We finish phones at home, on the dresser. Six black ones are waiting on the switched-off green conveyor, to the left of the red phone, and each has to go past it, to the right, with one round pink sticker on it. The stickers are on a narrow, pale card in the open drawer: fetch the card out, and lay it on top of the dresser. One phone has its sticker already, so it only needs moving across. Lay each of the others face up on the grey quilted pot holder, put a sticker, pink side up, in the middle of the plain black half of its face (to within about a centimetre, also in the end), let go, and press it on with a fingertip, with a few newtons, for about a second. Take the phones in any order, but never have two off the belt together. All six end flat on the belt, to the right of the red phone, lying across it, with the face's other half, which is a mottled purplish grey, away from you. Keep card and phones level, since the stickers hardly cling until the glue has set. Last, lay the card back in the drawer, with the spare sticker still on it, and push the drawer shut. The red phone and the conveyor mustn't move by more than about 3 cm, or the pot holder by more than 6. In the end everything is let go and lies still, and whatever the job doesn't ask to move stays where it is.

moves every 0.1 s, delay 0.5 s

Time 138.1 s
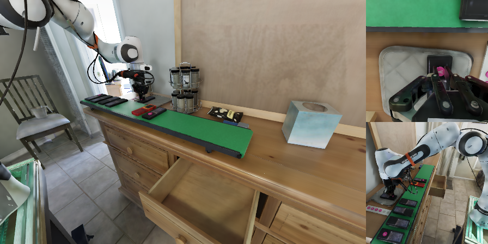C528 R427578478499600499416500554019e381474375

R503502503
R503501503
R502501502
R502501501500500499540
R502500500500500499540
R501500500500500499540
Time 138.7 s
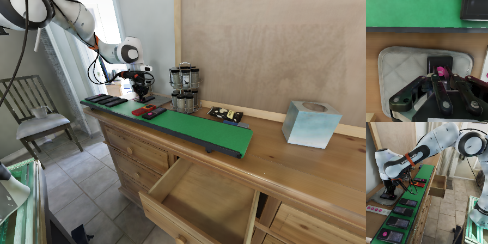C528 R427579479499600499416500554019e381474375

R501500499500500499540
R501500499500500499540
R501500498499500499534
R501500498499500499525
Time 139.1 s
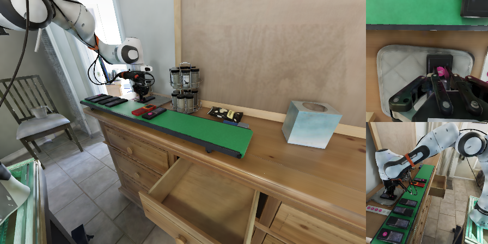C528 R428579479499600500416499554023e381474375

R500500498499500500516
R499500499500501500507
hold
hold
